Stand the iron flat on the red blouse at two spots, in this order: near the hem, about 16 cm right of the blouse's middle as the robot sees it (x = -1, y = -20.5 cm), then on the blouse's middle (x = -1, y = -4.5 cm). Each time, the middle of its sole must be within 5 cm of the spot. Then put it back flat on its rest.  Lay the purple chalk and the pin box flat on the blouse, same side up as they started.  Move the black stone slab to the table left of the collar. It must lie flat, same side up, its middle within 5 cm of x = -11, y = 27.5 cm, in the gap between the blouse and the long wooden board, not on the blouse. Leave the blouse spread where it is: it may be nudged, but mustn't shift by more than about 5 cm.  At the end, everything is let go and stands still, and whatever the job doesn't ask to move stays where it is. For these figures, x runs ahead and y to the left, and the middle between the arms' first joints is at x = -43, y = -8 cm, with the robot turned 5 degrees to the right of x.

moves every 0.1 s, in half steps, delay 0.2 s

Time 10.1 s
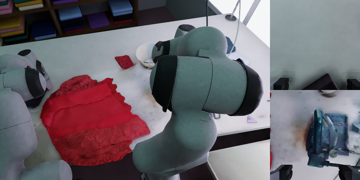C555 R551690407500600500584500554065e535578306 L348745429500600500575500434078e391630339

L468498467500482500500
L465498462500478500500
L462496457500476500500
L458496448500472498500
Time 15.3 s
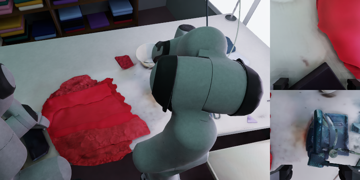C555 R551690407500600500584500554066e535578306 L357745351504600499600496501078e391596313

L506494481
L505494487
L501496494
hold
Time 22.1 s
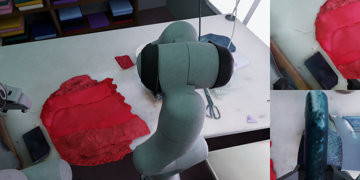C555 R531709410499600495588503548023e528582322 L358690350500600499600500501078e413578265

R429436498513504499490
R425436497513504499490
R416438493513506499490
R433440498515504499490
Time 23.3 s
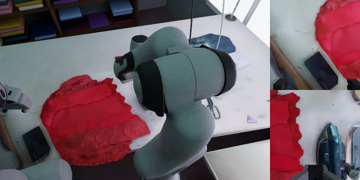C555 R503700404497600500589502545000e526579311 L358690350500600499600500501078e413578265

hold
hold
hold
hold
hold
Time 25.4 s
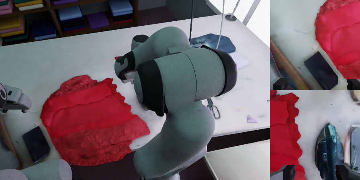C555 R503700404497600500589502545057e526579311 L358691350500600500600500501078e413578265

hold
R520514500500498498500
R541528498500494498500
R562546496499490496500
R575560493499488496500
R571558492499488496500
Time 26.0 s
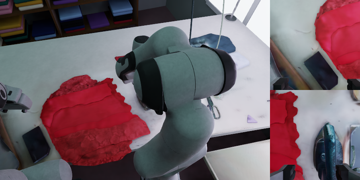C555 R507703404498600500588502547057e526580313 L358691350500600500600500501078e413578265

R550560494499492496500
R529556496
R513552497
R507542497
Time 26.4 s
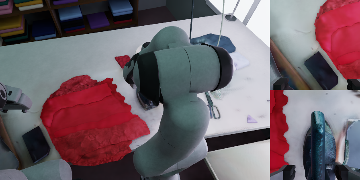C555 R516712403499600500586501551057e525581319 L358691350500600500600500501078e413578265

R502536498500500500495
R502528498500500500495
R500524500
R500522500500500500505
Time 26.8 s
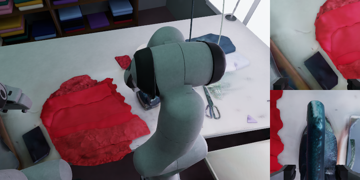C555 R516718403500600500586500551047e524583324 L358691350500600500600500501078e413578265

R498520500
R498520500
R496520501
R496514501
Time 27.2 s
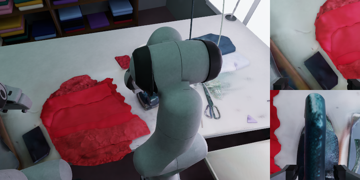C555 R517721403501600500586500551051e523584326 L358691350500600500600500501078e413578265

R498508502
R498502502
hold
R497498504
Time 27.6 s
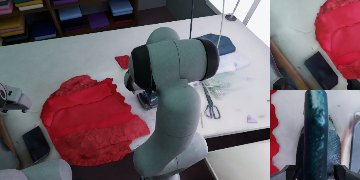C555 R517723403501600499586500551051e523585328 L358691350500600500600500501078e413578265

R497498504
R497498504
hold
hold
hold
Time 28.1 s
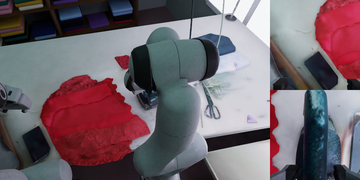C555 R517722403500600500586500551051e523585328 L358691350500600500600500501078e413578265

hold
hold
hold
R498502498500500500460
R498502498500500500460
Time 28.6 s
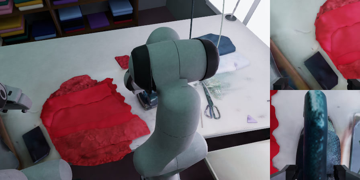C555 R516722403500600500586500551051e523585328 L358691350500600500600500501078e413578265

R498502498500500500463
R500502498500500500477
R500502498500500500477
R500502498500500500477
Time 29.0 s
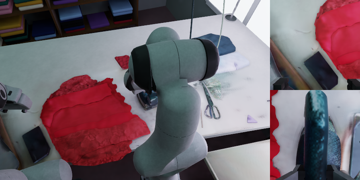C555 R516722403500600500586500551023e523585328 L358691350500600500600500501078e413578265

R498486512
R497470524
R496442528
R495414532
R482384527
R467356520506502499490
R472362519508502500490
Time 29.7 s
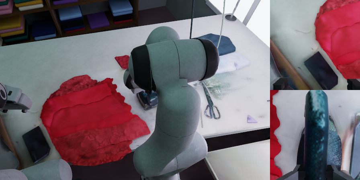C555 R515721404500600496585502552023e523584327 L358691350500600500600500501078e413578265

R452374504510506500490
R436394493510508500490
R422410484510510500490
R411420476508510500490
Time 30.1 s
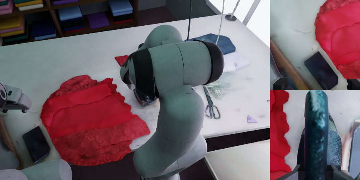C555 R509713404500600496586502551023e523582322 L358691350500600500600500501078e413578265

R408424473508510500490
R410424473508510500490
R440422486510510500490
R443420488510510500490
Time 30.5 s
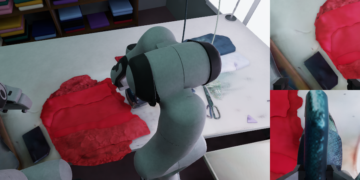C555 R494712399500600495588502548023e521582319 L358691350500600500600500501078e413578265

R441420488510510500490
R429420485510510500490
R443420490510508500490
R435422489510510500490
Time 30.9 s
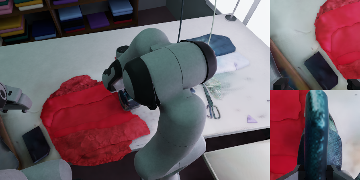C555 R484712395500600495589502545023e519582318 L358691350500600500600500501078e413578265

R431422490510510500490
R426424493510512500490
R427436495510510500490
R431448498510508500490
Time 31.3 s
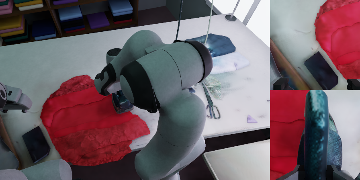C555 R474711390500600495591502542023e517582317 L358691350500600500600500501078e413578265

R451472508510506500490
R468492518510506500490
R482500529510504500490
R489502534512504500490
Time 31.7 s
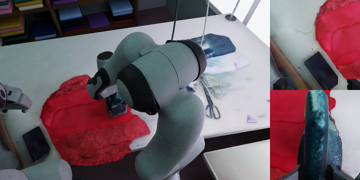C555 R466713386501600495591502541023e514582318 L358691350500600500600500501078e413578265

R491492535512504502490
R490482537512504502490
R496482528512504502490
R501486523510504502490
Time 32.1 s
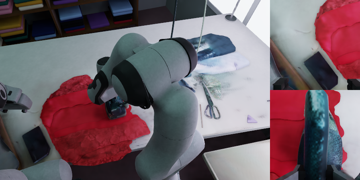C555 R466719386501600495592501540023e511584322 L358691350500600500600500501078e413578265

R504490519510504502490
R505492513510504500490
R508494510510504500490
R511498506510504500490
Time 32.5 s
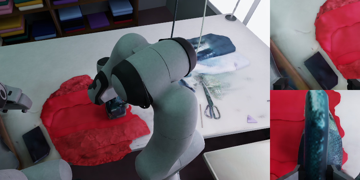C555 R466720386500600496592501540023e511584322 L358691350500600500600500501078e413578265

R514500503508504500490
R514500501508504500490
R514500501506504499530
R514500501506504499530
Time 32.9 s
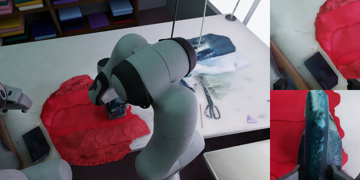C555 R466720386500600497591501541023e511584322 L358691350500600500600500501078e413578265

R514500501504504499529
R512498500504504499508
R512498502
R512496502
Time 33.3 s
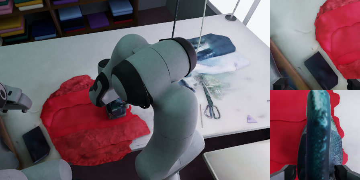C555 R466720386499600498592501540054e511584322 L358691350500600500600500501078e413578265

R510496502
R506496499
R504494499
R500494498
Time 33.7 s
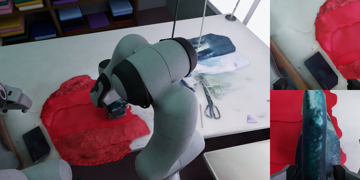C555 R467721386500600500592500539050e511584322 L358691350500600500600500501078e413578265

R500494498
R500496498
hold
hold
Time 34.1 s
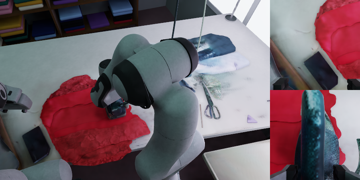C555 R468720386499600500592500539050e512584322 L358691350500600500600500501078e413578265

hold
hold
hold
R498502500498500498460
R498502500498500498460
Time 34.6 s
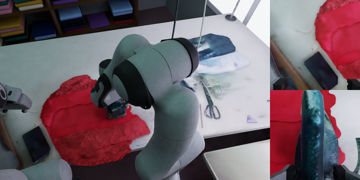C555 R468720386500600500592500539050e512584322 L358691350500600500600500501078e413578265

R498502500498500500464
R502502502498500500478
R502502502498500500477
R502502502498500500477
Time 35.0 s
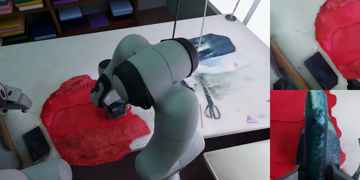C555 R467720386500600500592500539023e512584322 L358691350500600500600500501078e413578265

R493484513
R487468526
R484436527
R484406529
R459382520504502503490
R433360509507504506490
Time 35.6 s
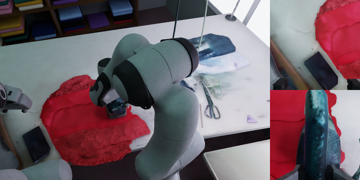C555 R467719386502600497592499539023e512584321 L358691350500600500600500501078e413578265

R433370507509504506490
R413386496511506508490
R401410486509506508490
R390426481509508508490
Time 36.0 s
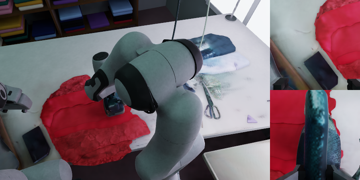C555 R462710386503600496593498537023e513582318 L358691350500600500600500501078e413578265

R403436486507506507490
R398440489507508507490
R393442492507508507490
R385442493507510507490
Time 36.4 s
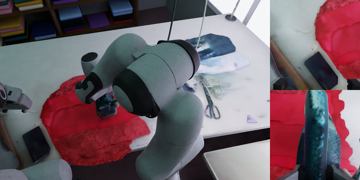C555 R451708381503600497594498534023e511582316 L358691350500600500600500501078e413578265

R396442499507506506490
R393450496507506506490
R391458496507508506490
R412458502509506506490
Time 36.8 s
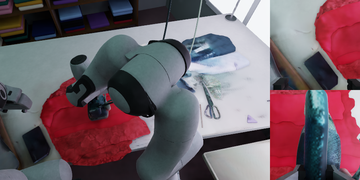C555 R440709377503600496595499530023e507584318 L358691350500600500600500501078e413578265

R425476507509504506490
R438490512509500506490
R452502517509500506490
R457508520509500508490
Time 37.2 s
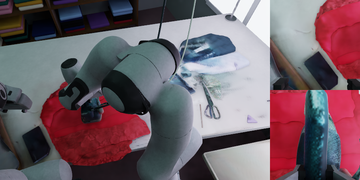C555 R433712374504600496596498527023e503586321 L358691350500600500600500501078e413578265

R459492520509500508490
R459482522510498510490
R462476525510498510490
R470484516511498508490
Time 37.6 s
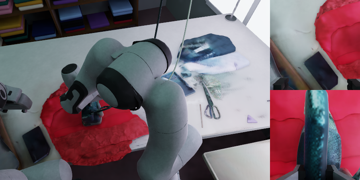C555 R432719374504600495596497527023e500589324 L358691350500600500600500501078e413578265

R477490512509500508490
R480492508509500508490
R485494505509500508490
R487498503509500508490
